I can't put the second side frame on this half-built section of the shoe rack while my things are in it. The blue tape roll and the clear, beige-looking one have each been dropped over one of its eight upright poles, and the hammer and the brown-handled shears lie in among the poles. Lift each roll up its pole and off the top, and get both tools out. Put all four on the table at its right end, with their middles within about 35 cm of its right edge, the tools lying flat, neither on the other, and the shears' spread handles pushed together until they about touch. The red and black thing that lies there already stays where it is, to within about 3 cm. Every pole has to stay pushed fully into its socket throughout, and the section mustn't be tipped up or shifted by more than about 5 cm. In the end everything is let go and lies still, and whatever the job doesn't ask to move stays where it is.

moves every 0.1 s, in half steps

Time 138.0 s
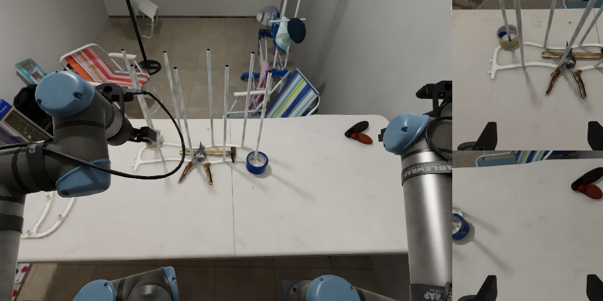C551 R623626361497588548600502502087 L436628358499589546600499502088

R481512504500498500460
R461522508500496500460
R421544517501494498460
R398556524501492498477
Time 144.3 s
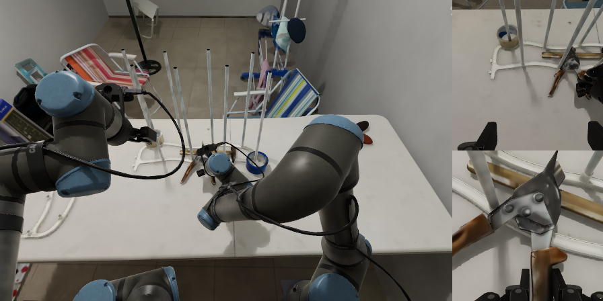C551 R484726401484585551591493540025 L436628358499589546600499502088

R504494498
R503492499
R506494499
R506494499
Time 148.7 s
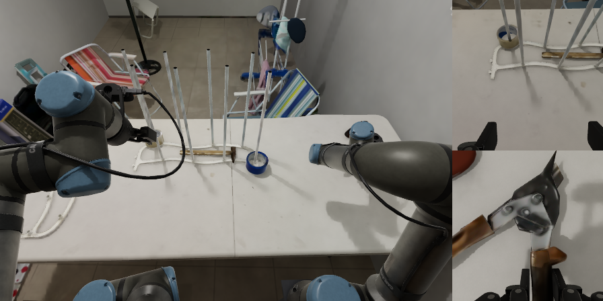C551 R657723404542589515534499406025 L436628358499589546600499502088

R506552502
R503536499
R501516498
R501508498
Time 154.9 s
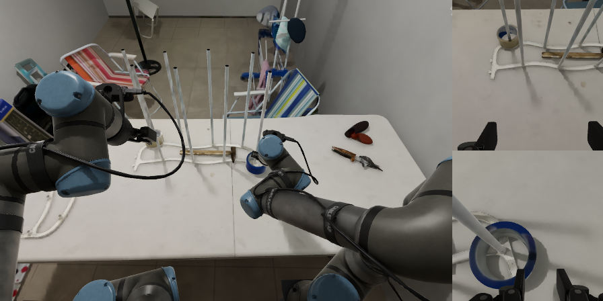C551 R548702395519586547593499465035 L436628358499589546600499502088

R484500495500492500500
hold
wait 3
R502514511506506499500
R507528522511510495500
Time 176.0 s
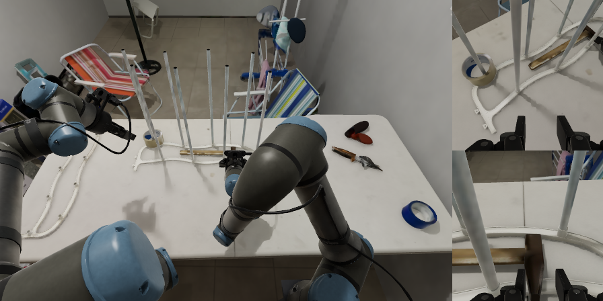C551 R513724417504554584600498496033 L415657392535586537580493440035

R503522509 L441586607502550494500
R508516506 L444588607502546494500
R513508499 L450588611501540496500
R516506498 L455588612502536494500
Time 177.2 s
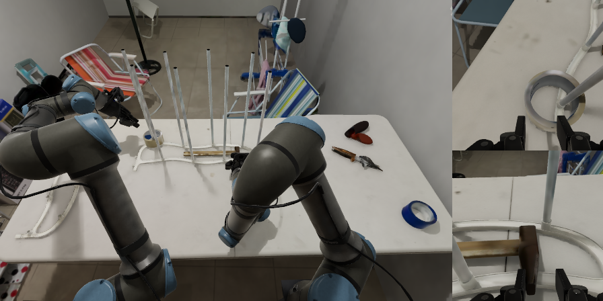C551 R520726416504554584600498496033 L395703452556582513538488408035

R511500498 L496524531
R504500501 L498512513
L503500499
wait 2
R495502511502498501500 L511508502501502496500
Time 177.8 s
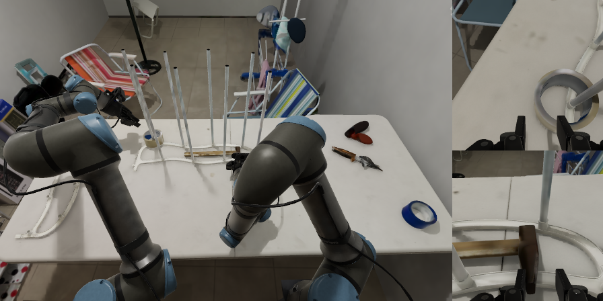C551 R521726416504554584600498496033 L394705455556582513537489408035

R491504521502496501500 L521518504501502491500
R488506528502494501500 L538536508503502485500
R488506528500494500500 L548544510506502480500
R492506526 L554554509506504480500
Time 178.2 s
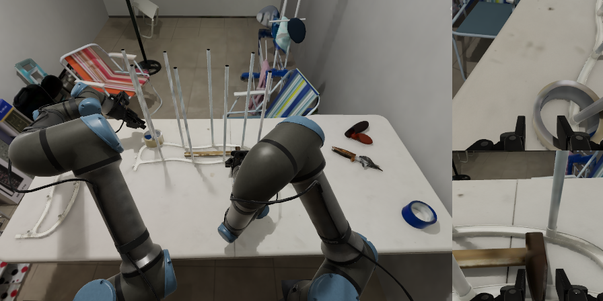C551 R519727420501554584600498499033 L400710457563577513535487407035

R496506524499496502500 L549554509505504482500
R498508521 L539552507503502488500
R498508521 L528548504503502492500
R498504513 L518536502
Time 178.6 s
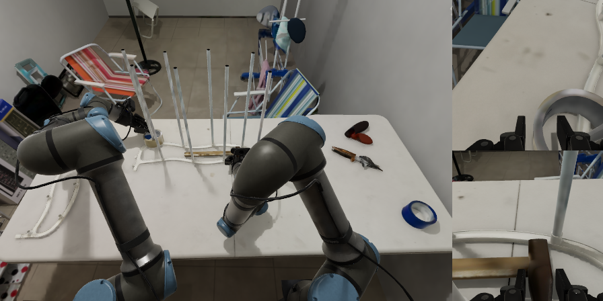C551 R518728424500554584600499501033 L408719458570570514532487406035

R501504506 L511528502
R502502501501500498466 L504514501498500499466
R500502500501500498466 L503508499498500499466
R500500500500500500467 L500502500500500500468
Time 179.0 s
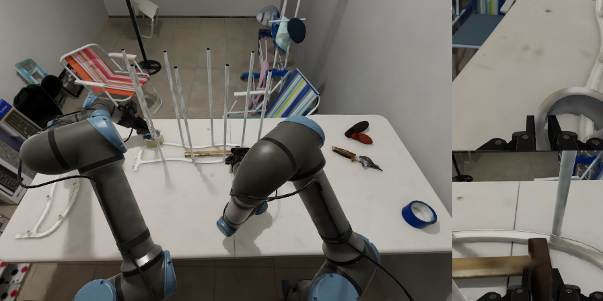C551 R519728425500553585600499501022 L409722458570570514532487406016

R498502499500500500477 L500502500500500500484
R500502500500500500477 L500502500500500500486
R500500500500500500477 L501502498500500500486
L500502500500500500486
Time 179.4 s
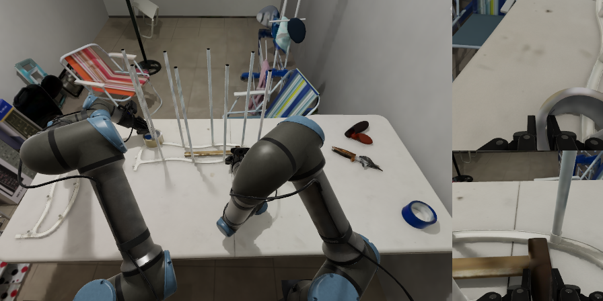C551 R518728425500553585600499501022 L409722458570570514532487406015

hold
hold
hold
R500492493501504503490 L500488500
R499482487501506506490 L500474500
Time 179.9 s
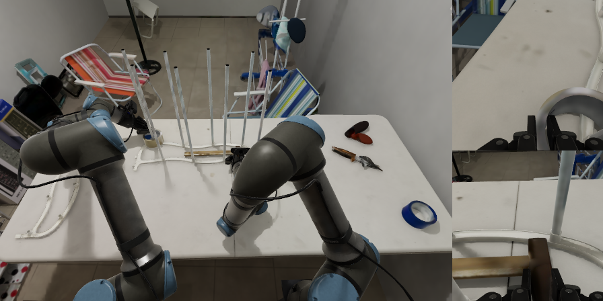C551 R519728424500554584600500500022 L409721458570570514532486406015

R498472482503510509490 L499442494506500499490
R497466486505512511490 L498418492514502497490
R499464487506516509490 L496406485521504494490
R499464490506518506490 L494410484521504494490
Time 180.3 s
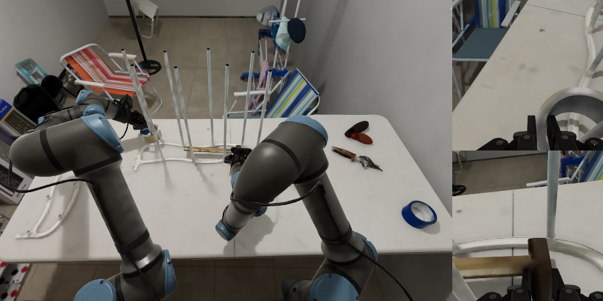C551 R518722421505552586599505491022 L409708456572567518530493405015

R499466490506518506490 L496426485518502495490
R501468491506516506490 L498444489514502497490
R502478494504508505490 L499472494508502498490
R499488497 L498486499
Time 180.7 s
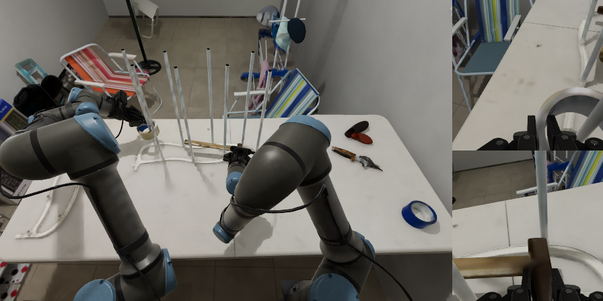C551 R519718420510550586598508483022 L408700454574564522529500404015

R500496500 L499494502
R500496500 L499496502
R500496500 L499496502
R499496502
R499496502
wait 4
R502486501503502509490 L500480500
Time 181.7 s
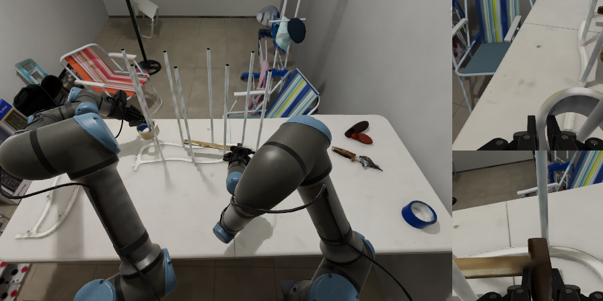C551 R518717420510549586598510484022 L408699454574564522529500404015

R503474499508506517490 L500460500
R506450499513508535490 L501422498
R507436497516510544490 L502398497499500497490
R507422497520512554490 L503374495
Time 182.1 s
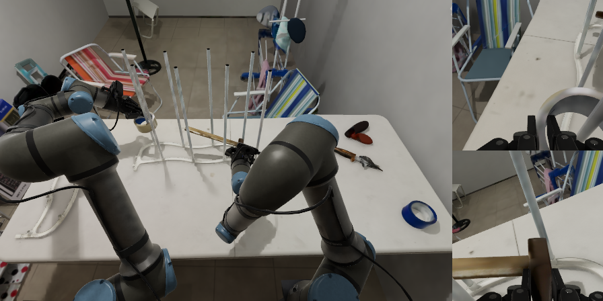C551 R519708420504543590592533480022 L409685454574563522529500404014

R508422498522514553490 L503368495501502496490
R508422498521514555490 L504364498
R509422497521512555490 L504364498
R511420495520512554490 L504364498
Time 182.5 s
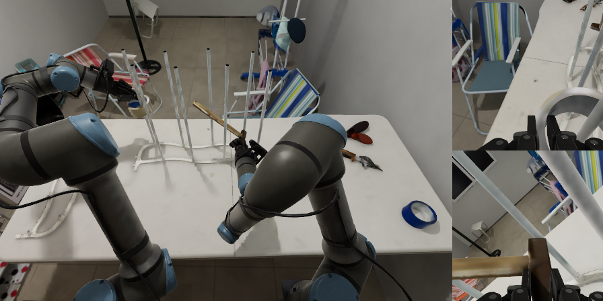C551 R520693419499530595573566480022 L409660453575562522528500404014

R511420495518510553490 L503364495
R512420493510506550490 L504366498
R510418492506502549490 L504366498
R512416489498498547490 L504366498501498498490
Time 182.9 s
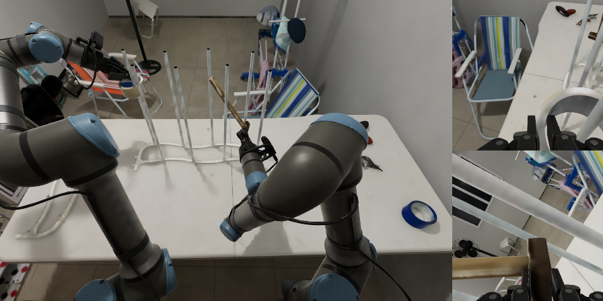C551 R522679418494523597550585483022 L409637453575562522528500404014

R513416487496494545490 L502370497
R512416474493488543490 L501372496501490496490
R512418464493484543490 L496372495501484496490
R502428439492474538490 L494372491502474494490
